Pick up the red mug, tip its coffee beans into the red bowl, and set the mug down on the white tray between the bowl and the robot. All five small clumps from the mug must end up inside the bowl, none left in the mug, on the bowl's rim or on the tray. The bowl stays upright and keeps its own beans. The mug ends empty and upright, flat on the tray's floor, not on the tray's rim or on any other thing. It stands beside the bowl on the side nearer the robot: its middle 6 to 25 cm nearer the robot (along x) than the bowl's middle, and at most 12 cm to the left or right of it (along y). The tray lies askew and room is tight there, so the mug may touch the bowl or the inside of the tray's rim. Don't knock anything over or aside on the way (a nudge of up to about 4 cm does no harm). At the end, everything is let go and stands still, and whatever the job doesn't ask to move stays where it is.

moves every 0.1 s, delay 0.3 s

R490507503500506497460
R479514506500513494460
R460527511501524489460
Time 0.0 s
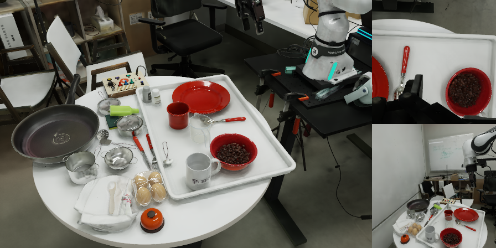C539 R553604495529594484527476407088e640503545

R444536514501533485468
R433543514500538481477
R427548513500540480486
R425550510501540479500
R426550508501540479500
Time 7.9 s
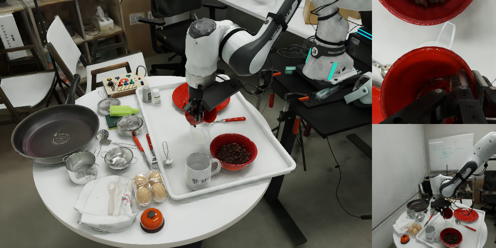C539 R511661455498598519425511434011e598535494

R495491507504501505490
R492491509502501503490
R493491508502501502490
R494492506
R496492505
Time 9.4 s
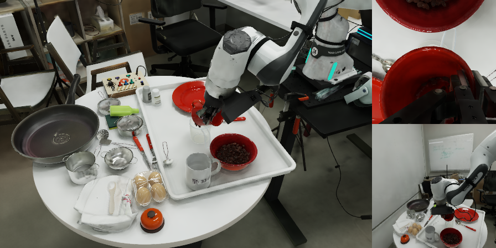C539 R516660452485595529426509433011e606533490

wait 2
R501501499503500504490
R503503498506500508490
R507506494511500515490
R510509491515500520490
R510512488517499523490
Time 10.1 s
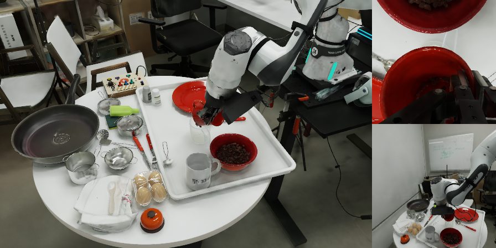C539 R517660452485594530426509433011e607534489

R509515487519499525490
R505515488520499526490
R500513488520499527490
R496511486520498527490
R494510484520498528490
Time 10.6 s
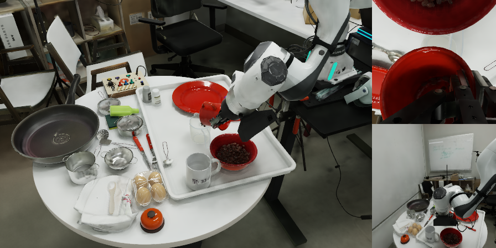C539 R523663450466582546424505435011e617538481

R494510483520497528490
R494510481521497528490
R494509481519496526490
R494508480518496524490
R493505481514496520490
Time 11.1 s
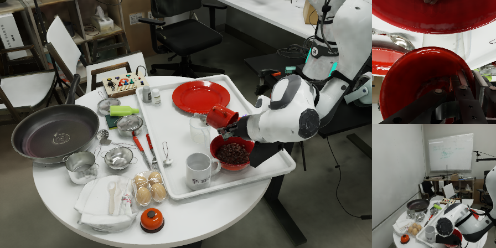C539 R528668449447557563423498437011e629554469

R493502482511496517490
R492500483508496511490
R492498485505496507490
R493497486503497505490
R494497488502497504490
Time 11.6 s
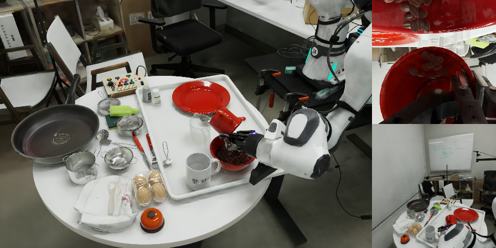C539 R529671447436531571424492435011e635572463

R496498489502497503490
R497500490502497502490
R498500491502497502490
R499501494
R500501497
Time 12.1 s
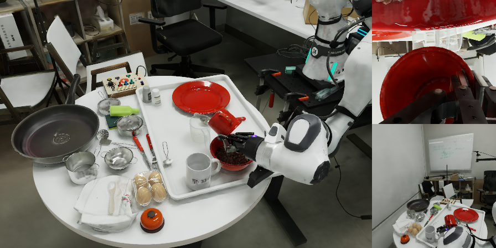C539 R527670446434527570425490434011e636576463

hold
hold
hold
hold
hold
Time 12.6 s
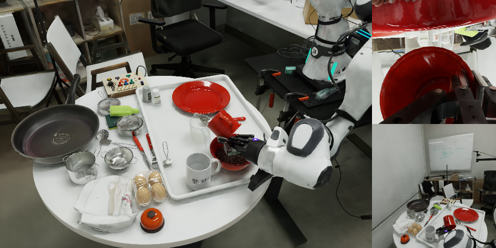C539 R527671443432524569428489432011e637579462

R502501501
R502501501
R502501501
hold
hold
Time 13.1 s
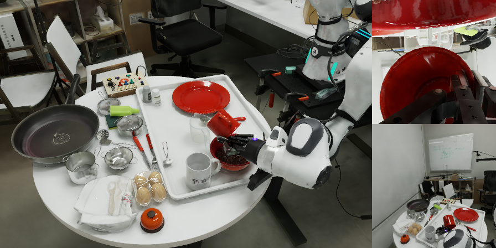C539 R526670444432524569428490432011e637579462

hold
hold
hold
hold
hold
R500501502
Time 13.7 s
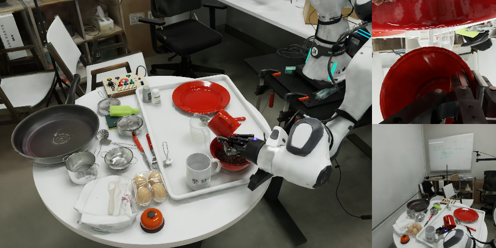C539 R527670443432525569427490432011e637579462

R500501502
R500501502
R501501501
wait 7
R500501501496500495490
R500501501493501491490
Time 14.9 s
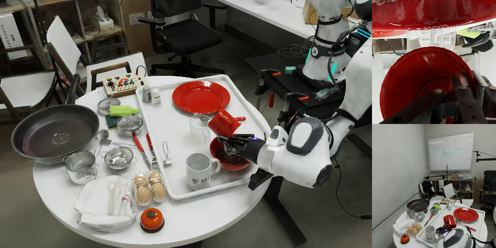C539 R527670444433525569427490433011e637577463

R502499504486502483490
R504495507481504477490
R507490514477507473490
R512486519476510472490
R517485524474512472490
R520487527474513473490
R523490528473513475490
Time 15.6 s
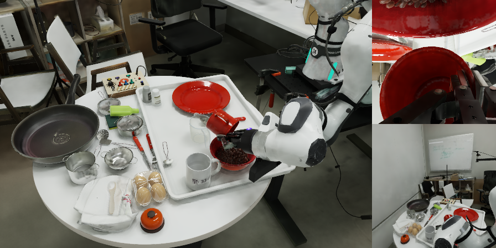C539 R527669446443549566422495437011e632563466

R524493529473514476490
R524497528472514478490
R524500528472514479490
R522502528471514481490
R522503528471514482490
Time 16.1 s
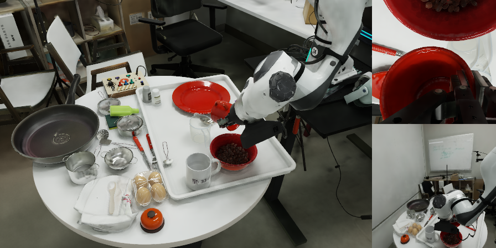C539 R531664455475581553412504452011e620539479

R521502528470515484490
R520501527470515485490
R519500527470516486490
R518500528469516488490
R516500526469515489490
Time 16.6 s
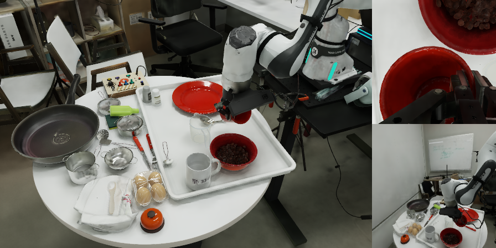C539 R538665464505597522407512466011e610525496

R514500526469514490490
R512501522469512491490
R510501518469511491490
R509509513468508490490
R507515508467507490490
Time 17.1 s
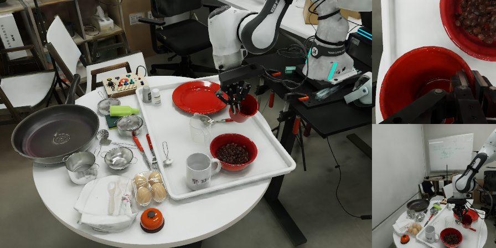C539 R543665472523595479404517476010e603518513

R502537504473505491490
R499559503479504493490
R497563501488502494490
R496560499495502495490
R495546498499502496490
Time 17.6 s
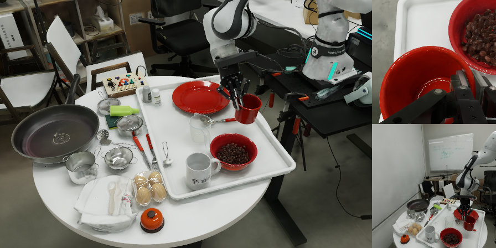C539 R547666476529576442405517476010e595520522

R494533498500502497490
R494522500500503498490
R494516503501503498490
R496514506501503498490
R497514507501503497490
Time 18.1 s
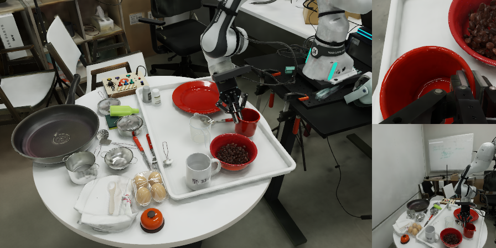C539 R547679475531570436405518473010e584530520

R498515507501503497490
R498515507501504497490
R498514506501503497490
R498510505501502498490
R498506503
